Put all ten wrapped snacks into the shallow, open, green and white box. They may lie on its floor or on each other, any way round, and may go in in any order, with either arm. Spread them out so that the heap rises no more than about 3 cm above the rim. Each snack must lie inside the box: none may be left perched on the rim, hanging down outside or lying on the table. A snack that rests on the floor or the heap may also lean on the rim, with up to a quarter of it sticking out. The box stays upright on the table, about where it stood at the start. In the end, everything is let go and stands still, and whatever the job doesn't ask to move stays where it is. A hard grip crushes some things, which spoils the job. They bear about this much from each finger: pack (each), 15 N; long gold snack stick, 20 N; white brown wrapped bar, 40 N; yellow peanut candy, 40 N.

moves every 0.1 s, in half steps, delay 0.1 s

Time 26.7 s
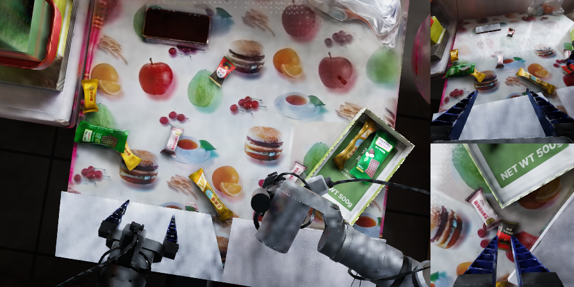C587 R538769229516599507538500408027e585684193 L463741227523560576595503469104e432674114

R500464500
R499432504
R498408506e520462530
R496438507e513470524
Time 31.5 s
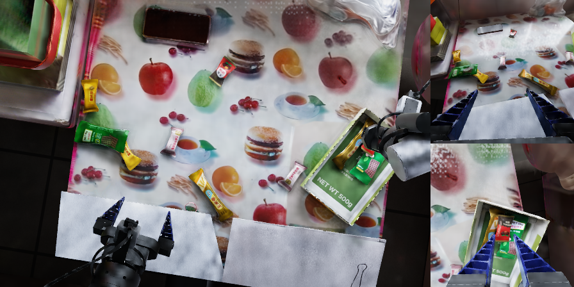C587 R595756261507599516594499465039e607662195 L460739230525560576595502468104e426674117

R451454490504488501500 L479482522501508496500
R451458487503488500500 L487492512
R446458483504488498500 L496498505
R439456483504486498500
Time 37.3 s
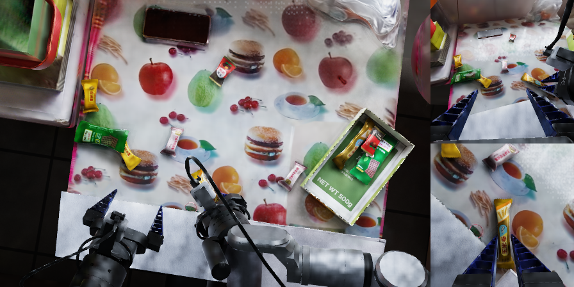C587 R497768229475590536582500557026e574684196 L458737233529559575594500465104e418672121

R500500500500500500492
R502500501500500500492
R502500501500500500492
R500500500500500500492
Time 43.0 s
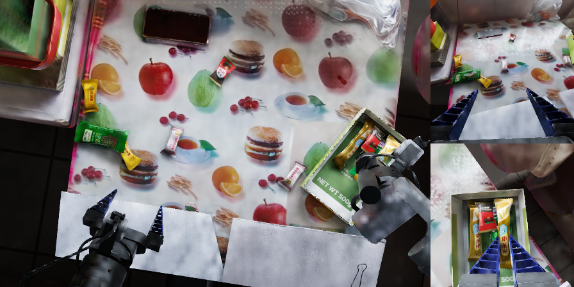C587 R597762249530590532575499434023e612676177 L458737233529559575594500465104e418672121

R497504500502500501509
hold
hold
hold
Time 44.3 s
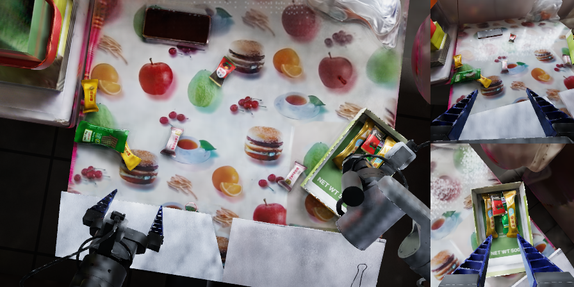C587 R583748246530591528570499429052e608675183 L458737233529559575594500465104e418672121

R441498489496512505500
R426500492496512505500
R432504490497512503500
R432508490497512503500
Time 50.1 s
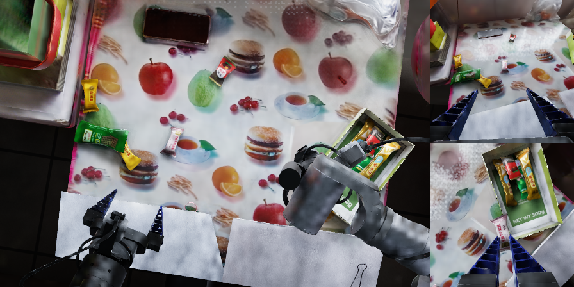C587 R559747248525595516555500417020e595669200 L458737233529559575594500465104e418672121

R555498531501492498490
R552506528500492500490
R557510535500492500490
R565512534501492498490
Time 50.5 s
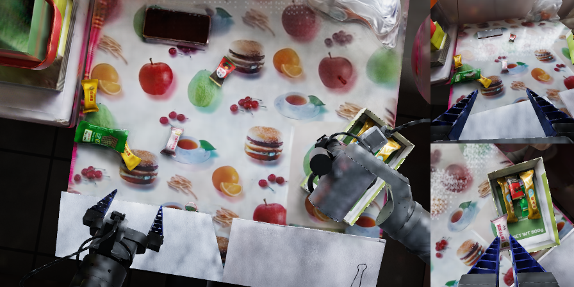C587 R571748254525595518561499421020e600665199 L458737233529559575594500465104e418672121

R561516533502492501490
R562520532500492500490
R559520529500492500490
R537514518
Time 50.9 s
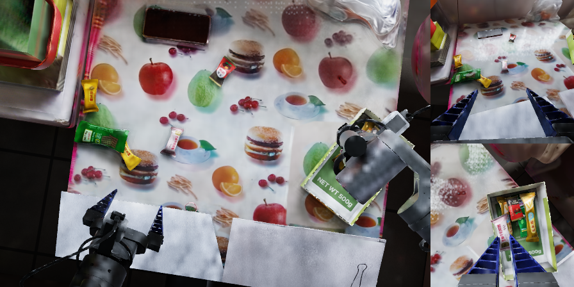C587 R583752261523595520567499426020e603664198 L458737233529559575594500465104e418672121

R528516513
R524518515500498500490
R524518512
R518516510500498500490
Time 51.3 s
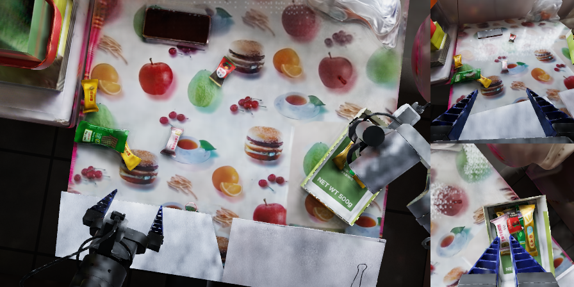C587 R589755264524595521568499426020e603664198 L458737233529559575594500465104e418672121

R512512505
R506514502
R502516501
R500516500
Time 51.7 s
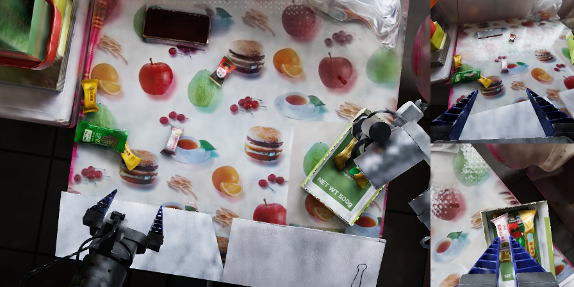C587 R591757265523595521568499427020e602665198 L458737233529559575594500465104e418672121

R503514500
R502512501
R502512501
R502508501
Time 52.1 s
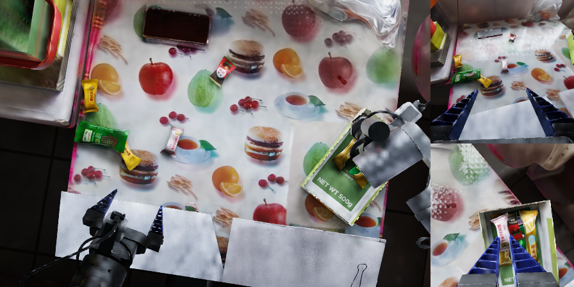C587 R591760265523595521568499427020e601666198 L458737233529559575594500465104e418672121

R500506500500498500515
R500504500500498500515
R500504500500500500510
hold
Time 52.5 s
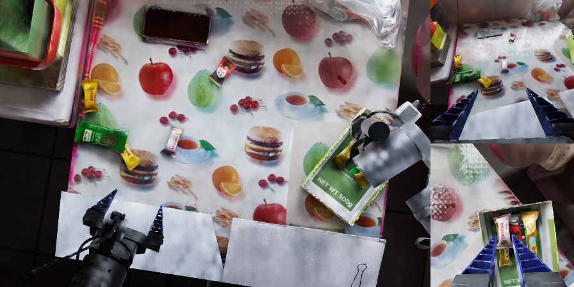C587 R591760265523595521568499427033e601666198 L458737233529559575594500465104e418672121

hold
hold
hold
R498482499 L512516523493500502460
R500462497 L522532545485500506460
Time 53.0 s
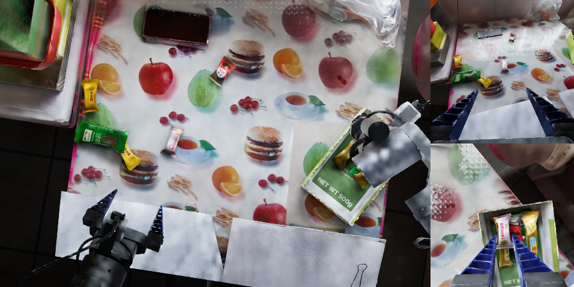C587 R591760264523595520568499427033e602666198 L458738234528562574594500465090e419675123

R502468501 L520516538492500504460
R501476490504498498500 L520518538492500504473
R500476472505496497500 L522534545485500506485
R502478463504494495500 L530530557486500504495
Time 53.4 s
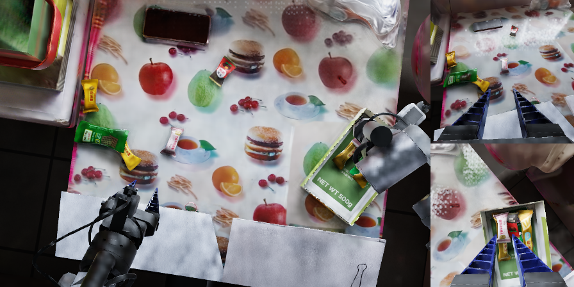C587 R592754262524594523569500427033e607663195 L462744243525569568594500465045e422687135

R502478452508488491500 L529532556485500506500
R502478439513484488500 L529536556484500507500
R501480430513484488500 L529534556485500506500
R498480431514484486500 L530534554486500504500
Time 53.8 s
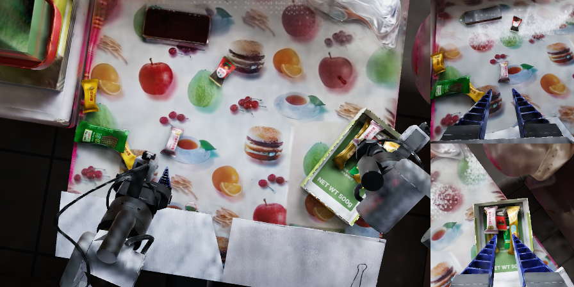C587 R593749251530590533575500434033e616661186 L468751254522577559594500465044e427697154

R500480429514482486500e536504442 L529536556485500506500
R498484428513482488500e532506440 L529536553485500506500
R501480430516486490500 L515520531492500504500
R501480428516484490500 L505506509
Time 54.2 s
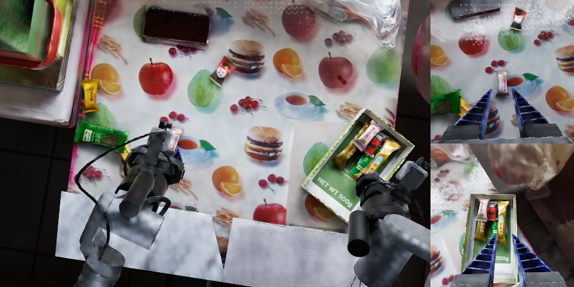C587 R594745239534581548582500443033e622661175 L473757263519583552594500465044e432701168

R501482428515484489500
R501482428515484489500
R501482428516484490500 Le487496503
R503486432514488493500 Le487496503
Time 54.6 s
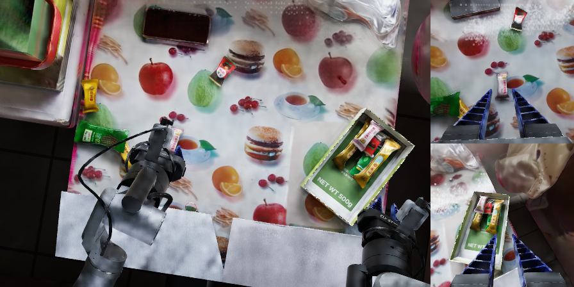C587 R595740225534570563588500453033e627660164 L473757263519583552594500466044e432701170

R500494453507492495500
R502494463507494495500e505502460
R504490467508494496500e506500458
R505494463505494497500
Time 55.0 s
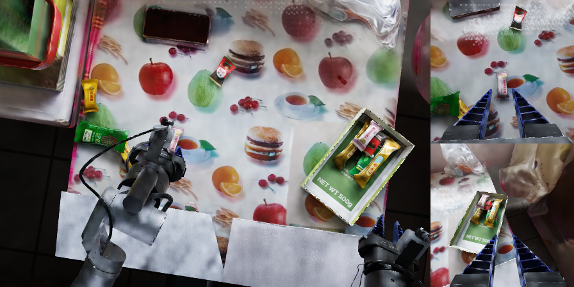C587 R595738217532565569591500458033e629660155 L473757263519583552594500465044e431700170

R502494473505494497500
R499496476504496498500
R501496483504498498500
R502496486
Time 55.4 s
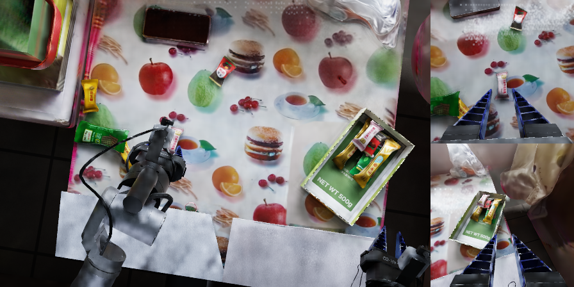C587 R595737213531561573592500461033e629659151 L473757263519583552594500465044e431700170

R503496487501498498500
R502496488503498497500
R503498487503498497500
R502498488
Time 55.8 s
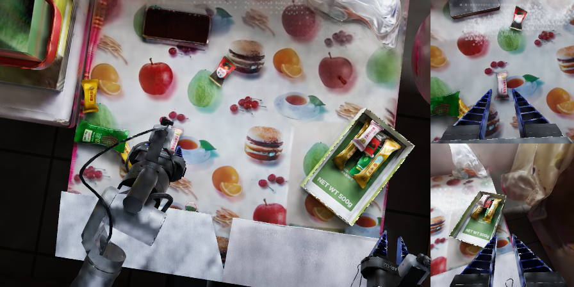C587 R595736211530559575593500463033e630658149 L473757263519583552594500465044e431700170

R504500493501498498500
hold
hold
hold
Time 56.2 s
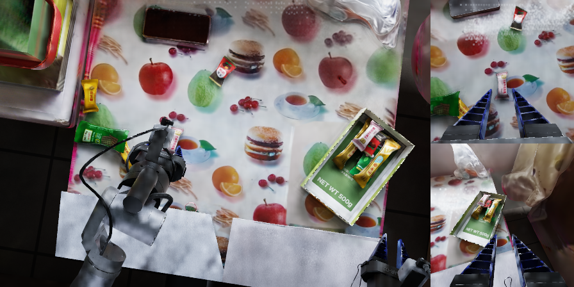C587 R595736210530559575593499463033e630658148 L473757263519583552594500465044e431700171

hold
L502522504
L504544511
L504550508
L503544505
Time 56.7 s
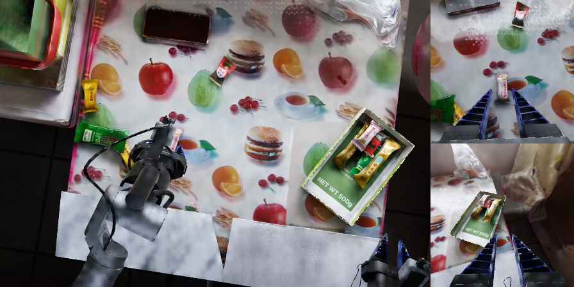C587 R595736210530559575593499463033e630658148 L473764265519583552594500465044e432701171

L502530501
L501518498
L500506500500498500465
L501502498501500498465e493498502
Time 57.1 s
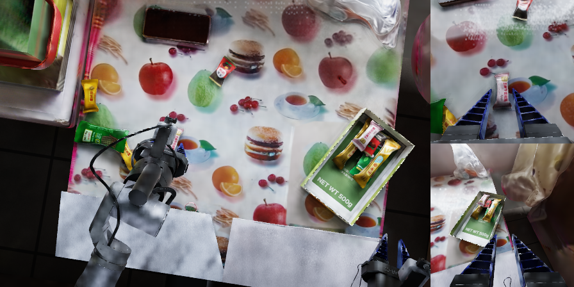C587 R595736210530559575593499463033e630658148 L473768265519583552594500466031e433701172

L501500498501500498479e490496502
L498502499500500500494
L501500498499500502493
L500500500499500502493
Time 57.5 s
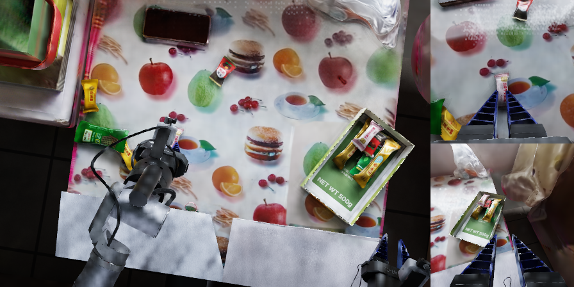C587 R595736210530559575593499463033e630658148 L473768265519583552594500466017e432701172

L500482500
L500464500
L500432503
L499410502
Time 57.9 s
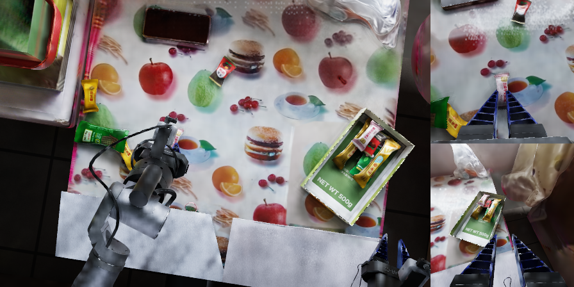C587 R595736210530559575593499463033e630658148 L473762264519584551594500466017e431700172

L500436506
L500476506
hold
hold
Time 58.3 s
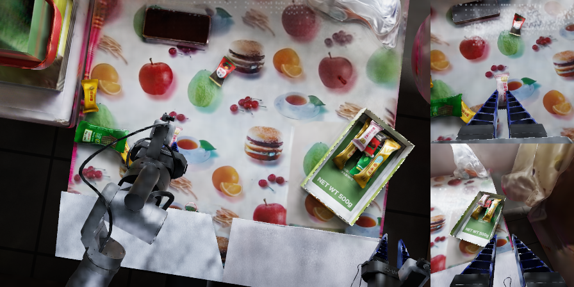C587 R595736210530559575593499463033e630658148 L474754265519583552594500466017e431700173

hold
L528480492501504498490
L555460481503508497490
L584442474505512494490
L591434472505512494490
L597432472505512494490
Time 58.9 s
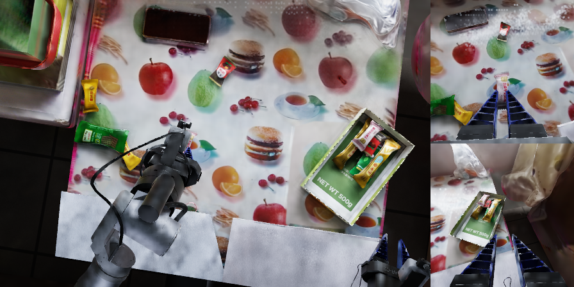C587 R595736210530559575593499463033e630658148 L487744260524582552592498460017e434701175

L594432472505514494490
L586450473504514493490e518500528
L575468477504514493490e509498526
L552484481503512497490
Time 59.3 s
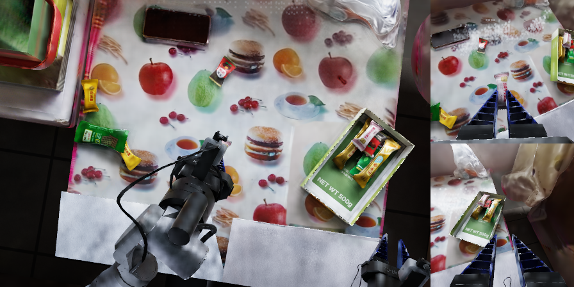C587 R595736210530559575593499463033e630658148 L504734255533579552587495452017e440702178

L555496481504510495490
L565504479504512495490
L572510474502514494490e507498514
L547508485503510497490e495494519
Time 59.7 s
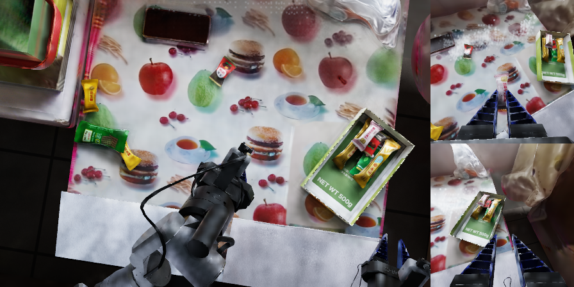C587 R595736210530559575593499463033e630658148 L517733250540576551583493445017e442702179

L544512485503510497490
L558516481502512494490
L569518474502514494490
L544514485503510497490e504496517
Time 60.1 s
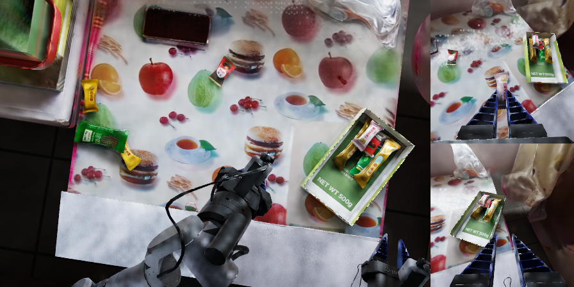C587 R595736210530559575593499463033e630658148 L527736247546574549578492438017e443702181

L545514483503510497490e502494523
L557518482503512497490
L569520474502514494490
L544514485503510497490
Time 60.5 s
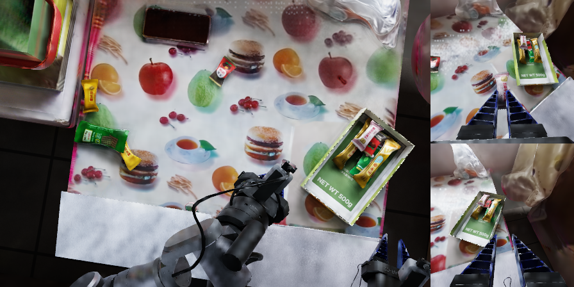C587 R595736210530559575593499463033e630658148 L539739243553571546573490432017e446702184

L543516484501510498490e509496521
L561516481502512494490e515494526
L567520476502514494490
L543514484503510497490
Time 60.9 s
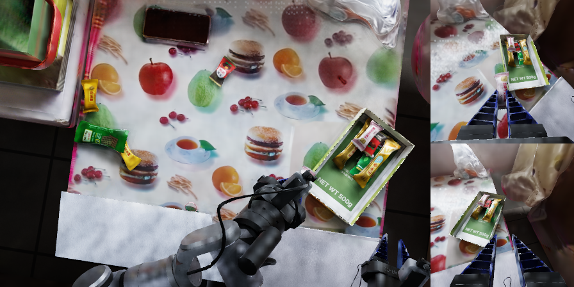C587 R595736210530559575593499463033e630658148 L550742239559569543567489426017e449702187

L544514485503510497490
L558518481501512496490e523494525
L569520474502514494490e528490532
L544514485503510497490
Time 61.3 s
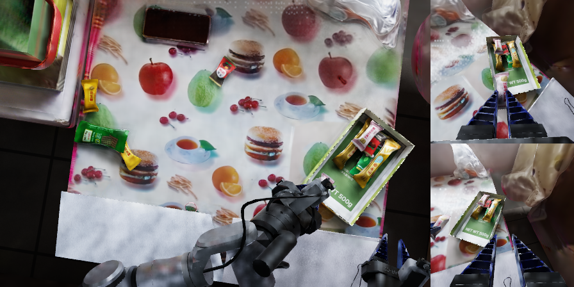C587 R595736210530559575593499463033e630658148 L561745235564566539560488421017e454701189

L543516484501510498490
L558518481501512496490
L569522474502514494490
L541518485503510497490e521488528
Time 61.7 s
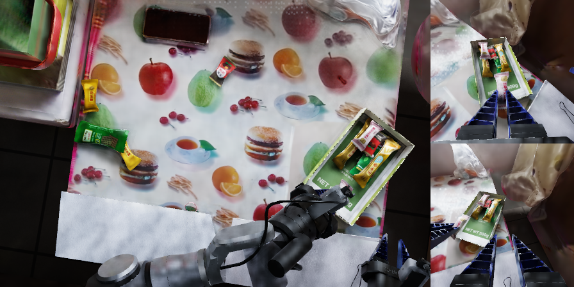C587 R595736210530559575593499463033e630658148 L572748232570563534553487417017e459700192

L534526487503510497490e517486533
L539532488503512497490
L538536483500510497490
L528524492501506498490
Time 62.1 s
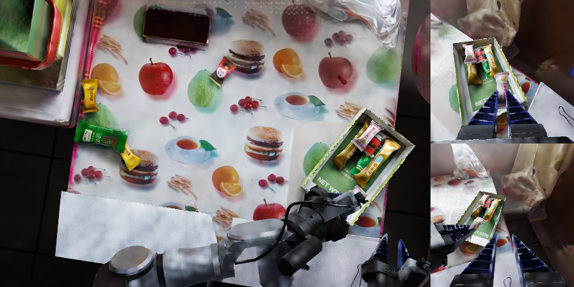C587 R595736210530559575593499463033e630658148 L579754229574561530547486413017e464698195

L512526495
L507526498e508492515
L503526497500502500490e506490518
L502520501
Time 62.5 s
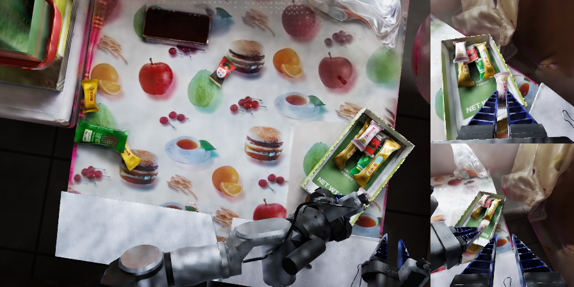C587 R595736210530559575593499463033e630658148 L581758228574560529546486412017e467697196

L500518500
L504512498
L504510498
L501512498e504494511
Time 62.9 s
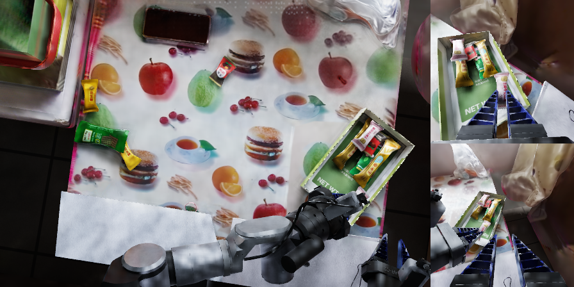C587 R595736210530559575593499463033e630658148 L582761228574560529546486412017e468696197

L501512498e504492514
L500508500
L500506500502502501517
L501504498500502500517
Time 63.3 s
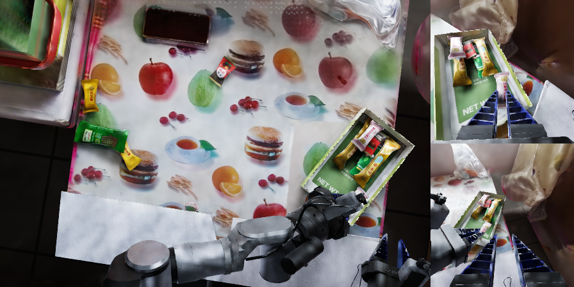C587 R595736210530559575593499463033e630658148 L582763228574560529545486412020e469696198

L501502498500500500513
hold
hold
hold
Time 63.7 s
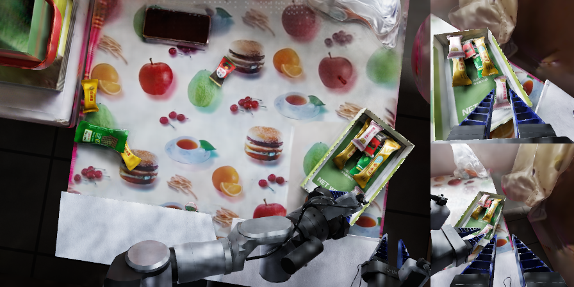C587 R595736210530559575593499463033e630658148 L582763228574560529545486412033e469696199

hold
L499474502
L495448503
L473426514500498500516
L449424523500494500516
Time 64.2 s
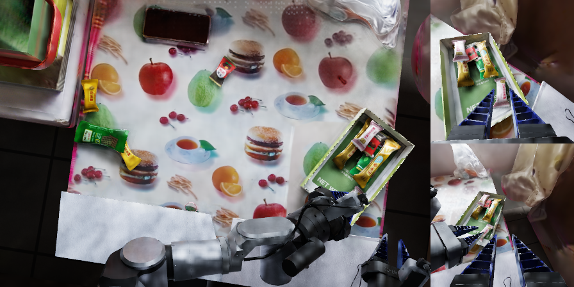C587 R595736210530559575593499463033e630658148 L579755229573562529547486413040e464695201

L429426532502490501509
L420428530499490502500
L415430533499490502500
L415426536500490503500
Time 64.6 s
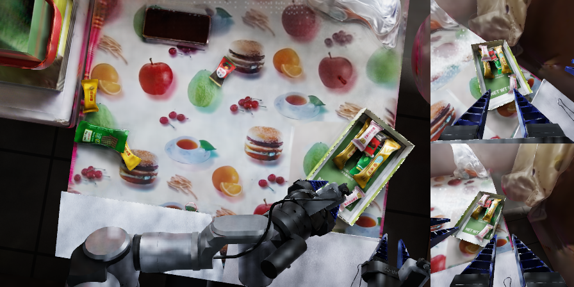C587 R595736210530559575593499463033e630658148 L562741236569563534554487417049e449691207

L414428534500490503500
L415426536502490501500
L419432534500490503500
L423438532500490503500
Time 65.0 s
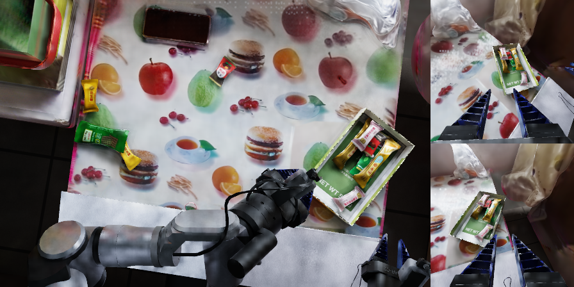C587 R595736210530559575593499463033e630658148 L544728243564566539560487421049e435685210

L429462532500488503500
L431486529500488503500e453488484
L433500524497488503500e456492478
L457500516499492502500
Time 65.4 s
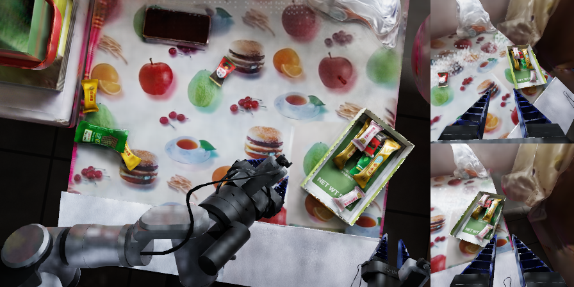C587 R595736210530559575593499463033e630658148 L529723249559567544567488427049e425680209

L459504518500492503500
L445510522499490504500
L433514527497488503500
L455508517499492502500
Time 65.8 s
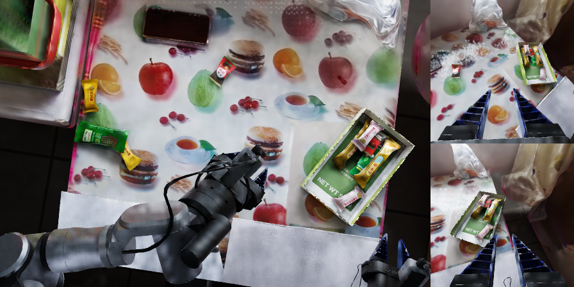C587 R595736210530559575593499463033e630658148 L519725254555569547572489432049e418678207

L453512518499492504500
L442514522497490503500
L433520527497488503500
L453514518500492503500e478496479
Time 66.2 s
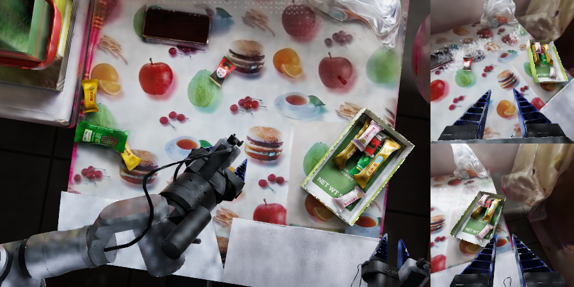C587 R595736210530559575593499463033e630658148 L508728258550571550577490437049e412675203

L453514518499492504500e481498479
L441516524497488503500
L430520530497486503500
L453516518497492503500
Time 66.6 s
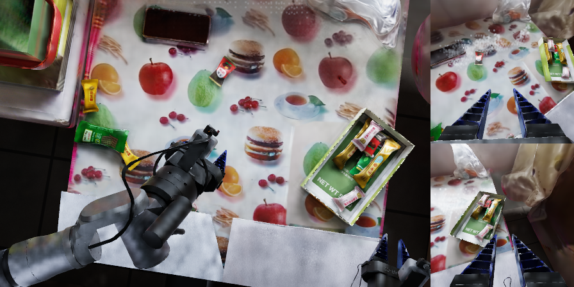C587 R595736210530559575593499463033e630658148 L497731262545572552581491443049e408672200

L453514518499492504500
L443516525499490504500
L430520527499488504500
L452514520499492502500
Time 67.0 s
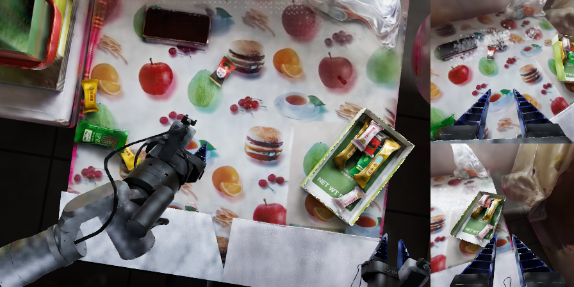C587 R595736210530559575593499463033e630658148 L486734267540574554585492448049e404669197

L450516518497490503500
L441516524497490503500
L430520527496488505500
L452514520499492504500e493498489
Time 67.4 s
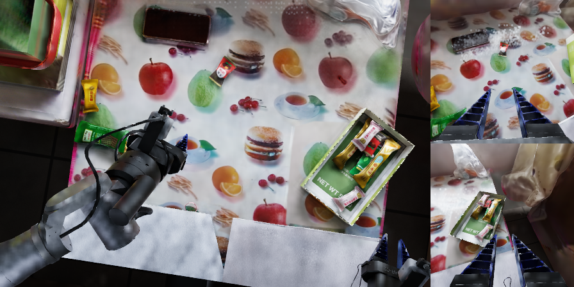C587 R595736210530559575593499463033e630658148 L475738271534576555589493455049e401666196

L452514520499492504500e495500488
L442518522497488503500
L429518529499486504500
L453512518497492503500
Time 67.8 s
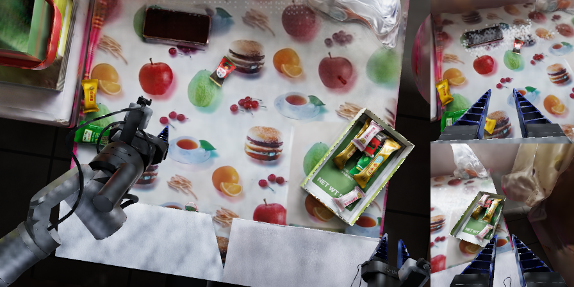C587 R595736210530559575593499463033e630658148 L464741276528577557592495461049e400665194

L450514518497492503500
L443516525497490503500
L430520527498488506500
L451512521500492503500
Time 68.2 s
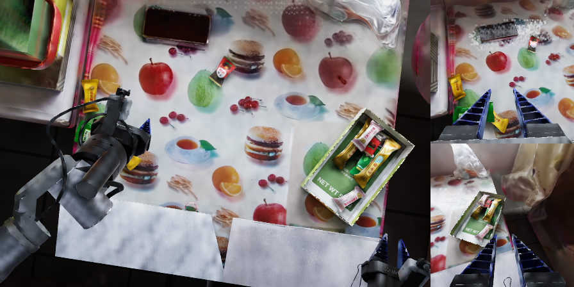C587 R595736210530559575593499463033e630658148 L453744280523579557595496468049e399663194

L452512520499492502500
L439516522497490503500
L429518529498488506500
L452514520497492503500
